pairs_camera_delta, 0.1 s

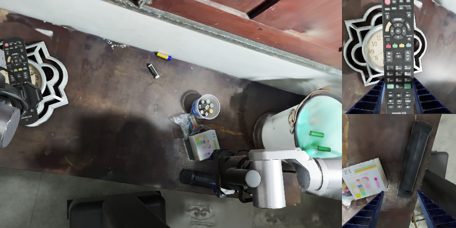R 125 180 858, -21 15 97, 5 99 -15, 68. L -365 -47 684, -22 -23 95, 96 -20 17, 50. Camera 866, 33 -9 -94

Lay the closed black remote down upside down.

R: position x=-19 y=-26 z=-12 rotation rx=+2.9 ry=-7.4 rz=-4.1 | L: position x=+16 y=+5 z=-6 rotation rx=-0.6 ry=+8.4 rz=-1.5 grip=-41
